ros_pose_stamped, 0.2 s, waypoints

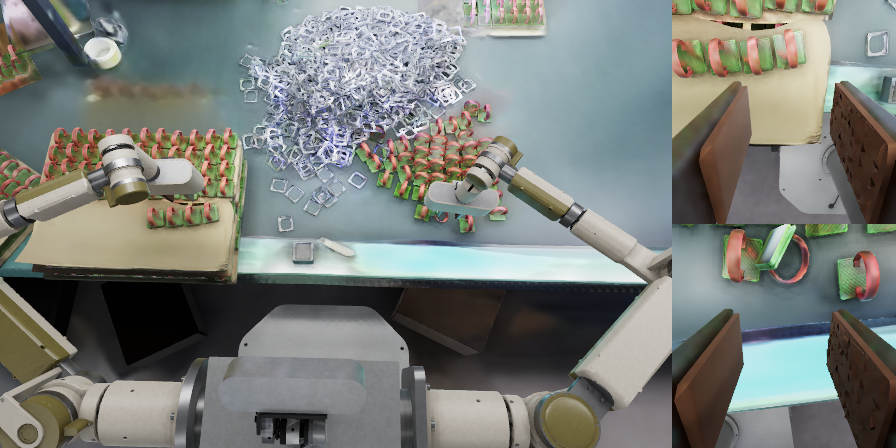R 475 -320 165, 14 -3 -99, -13 -99 1, 36. L 432 300 342, 14 -2 -99, 5 -100 3, 36. Camera 45 -45 1313, 32 1 -95, 3 -100 0
right_pose: {position: {x: 0.4748, y: -0.3202, z: 0.1651}, orientation: {x: 0.995, y: -0.066, z: 0.070, w: 0.011}}
right_gripper: {position: 0.0363}
left_pose: {position: {x: 0.4319, y: 0.3003, z: 0.3418}, orientation: {x: 0.997, y: 0.026, z: 0.068, w: 0.011}}
left_gripper: {position: 0.0362}

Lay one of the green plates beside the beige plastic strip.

right_pose: {position: {x: 0.5108, y: -0.2698, z: 0.1430}, orientation: {x: 0.991, y: -0.083, z: 0.101, w: 0.015}}
left_pose: {position: {x: 0.4357, y: 0.2669, z: 0.2917}, orientation: {x: 0.995, y: 0.030, z: 0.091, w: 0.003}}
left_gripper: {position: 0.0361}
